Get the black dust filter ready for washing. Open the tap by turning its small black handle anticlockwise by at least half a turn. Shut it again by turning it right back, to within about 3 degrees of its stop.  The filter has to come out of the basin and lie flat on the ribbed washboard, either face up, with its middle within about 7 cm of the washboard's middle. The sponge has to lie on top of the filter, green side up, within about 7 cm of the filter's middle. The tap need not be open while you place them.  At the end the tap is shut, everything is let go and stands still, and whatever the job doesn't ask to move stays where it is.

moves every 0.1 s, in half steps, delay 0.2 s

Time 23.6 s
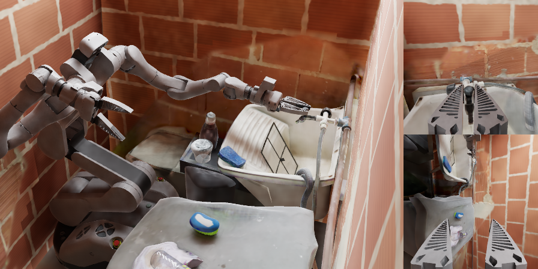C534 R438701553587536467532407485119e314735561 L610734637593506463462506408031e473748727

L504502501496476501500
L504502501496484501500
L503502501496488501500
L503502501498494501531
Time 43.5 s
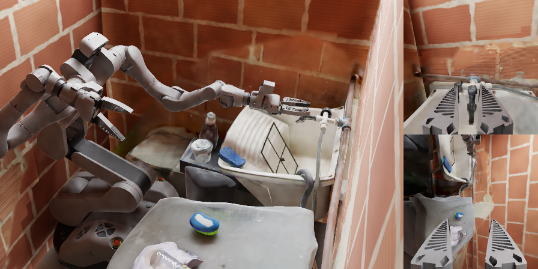C534 R438701553587536467532407485119e314735561 L611734640599506486486503401061e469754707

L495498485491462499500
L496496484491468499495
L496494484492472501495
L498492488496484499495
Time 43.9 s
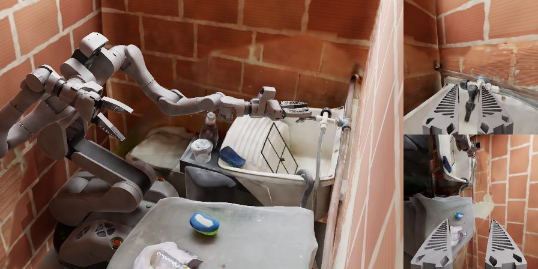C534 R438701553587536467532407485119e314735561 L611735641599506513513497401059e469749691

L498490488497496499495
L501496497500500500495
L500498500500500500495
L500500500500500500495
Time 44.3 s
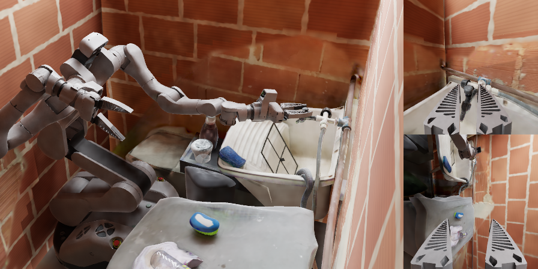C534 R438701553587536467532407485119e314735561 L611734639598506519520495402050e470743684

L500502500500500500495
L500502500500500500495
L500502500500500500495
L500502500500500500495
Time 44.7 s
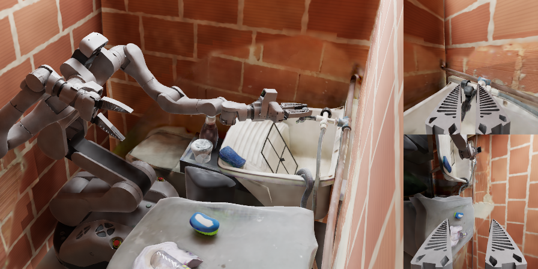C534 R438701553587536467532407485119e314735561 L611734639598506519520495402042e470742684

L500502500500500500495
L500502500500500500495
L500502500500500500495
L500500500500500500495
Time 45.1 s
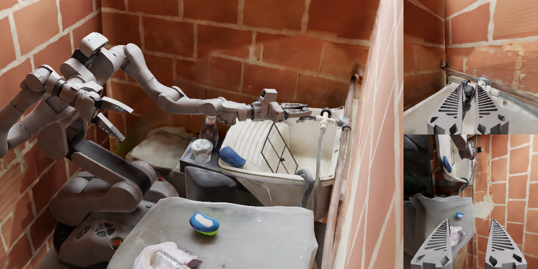C534 R438701553587536467532407485119e314735561 L611734639598506519520495402034e470743684

L500500500500500500495
L499500498500500500495
L499500498500500500495
L499500498500500500495
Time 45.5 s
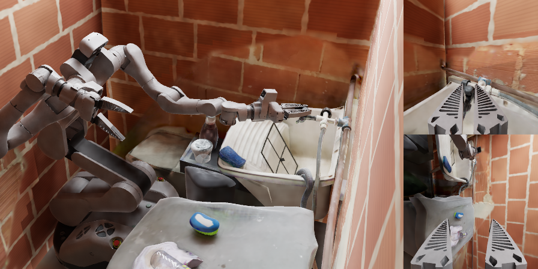C534 R438701553587536467532407485119e314735561 L611734640598506520520495402031e470743685

L499500498500504500509
L499500498500508500500
L499500498502512499500
L499500496504514501500
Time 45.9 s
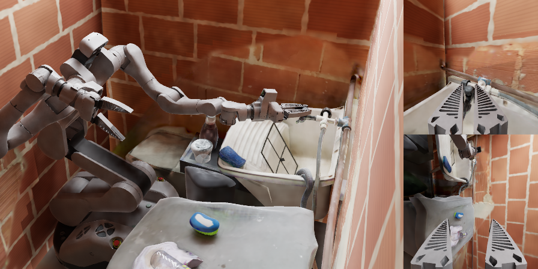C534 R438701553587536467532407485119e314735561 L611734639598506517518495402031e470745686

L497502497504520501500
L497502497504524501500
L497502497506530498500
L497502497506532500500
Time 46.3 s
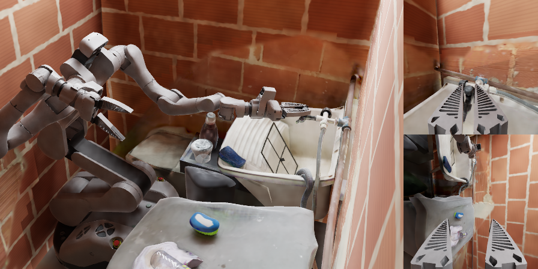C534 R438701553587536467532407485119e314735561 L611734639600506505505498400031e469751694

L497502497506534500500
L497502497506534500500
L497502499506534500500
L497502499506534500500
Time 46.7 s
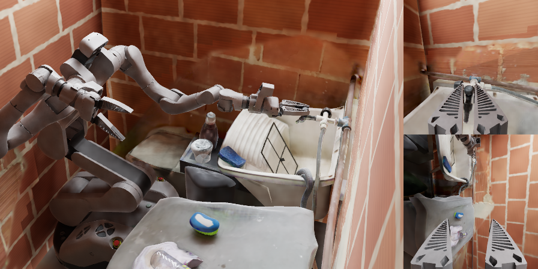C534 R438701553587536467532407485119e314735561 L610734638598506482482502402031e469755708

L497502499506532500500
L497502499508532499500
L497502499508534499500
L497500499506534500500
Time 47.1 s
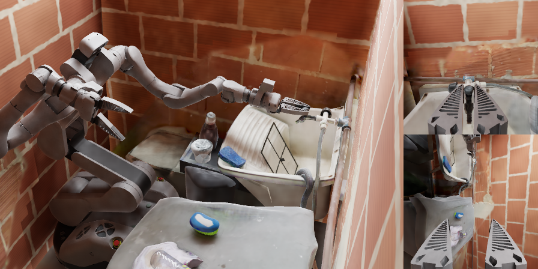C534 R438701553587536467532407485119e314735561 L610734637592507461460507408031e470754722

L500500500507534502500
L500500500507534502500
L498500501506532500500
L498498501506532500500
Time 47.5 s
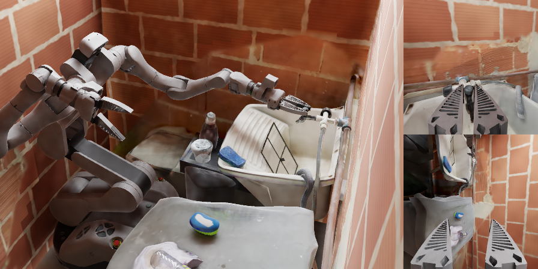C534 R438701553587536467532407485119e314735561 L610734636580510440439511421031e473746732

L500498500506532500500
L502496499506532500500
L501496497506528500500
L501494497504524499500
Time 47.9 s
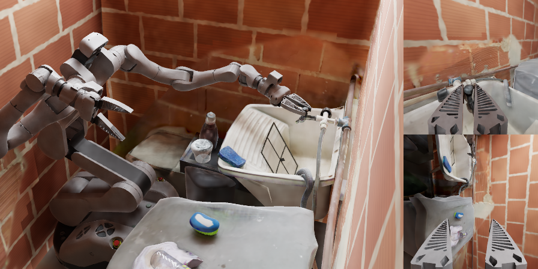C534 R438701553587536467532407485119e314735561 L609735636564512424423514437031e477736736

L501494497504518499500
L503492497502512499500
L501490497502506499532
L501490497499502498532
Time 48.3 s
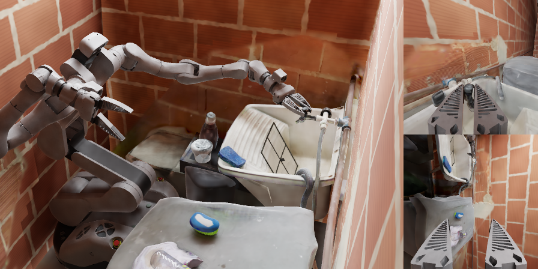C534 R438701553587536467532407485119e314735561 L609736635553515417415515449030e481727734

L499494498499502498518
hold
L499496498
hold
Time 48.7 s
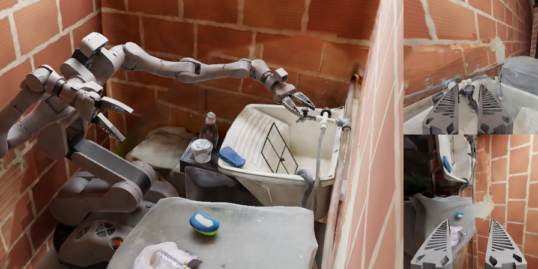C534 R438701553587536467532407485119e314735561 L610735636552514416415515450061e482725732

hold
hold
hold
hold
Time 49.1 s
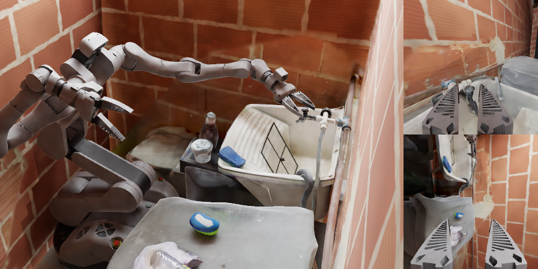C534 R438701553587536467532407485119e314735561 L609734635552514416415515450061e481727733

hold
L500500500498486501500
L503500501496474501500
L494512502495468504500
L495516504495462504500
L493516498492462503500
L492516495492462503500
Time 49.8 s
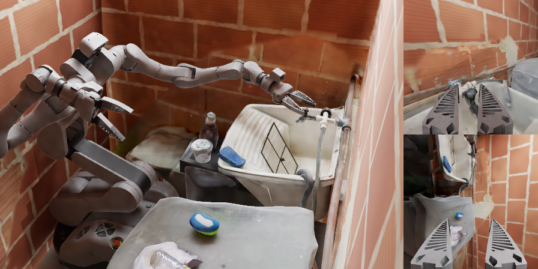C534 R438701553587536467532407485119e314735561 L611732637571511430429514431061e476737735

L492514495491462503500
L492508495492462503500
L494508496492462501500
L494504496490462502500
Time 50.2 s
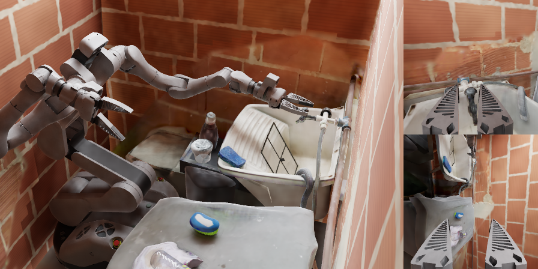C534 R438701553587536467532407485119e314735561 L611733638587509452452509413061e472749727

L493508492490462502500
L495506491492462501500
L495506491490462502500
L495500493490462502500
